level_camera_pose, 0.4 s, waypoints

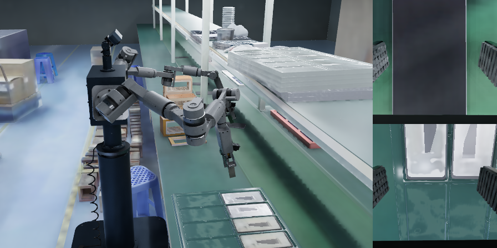R 173 688 1333, 19 98 2, 14 0 -99, 79. L 301 798 2247, 38 91 -15, -30 -3 -95, 80. Camera 829, 0 34 94, 100 0 0
R543672583519598502514500401079 L575700812538591485470497405080

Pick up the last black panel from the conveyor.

R543672583519598502514500401080 L575703812538591484471495405081
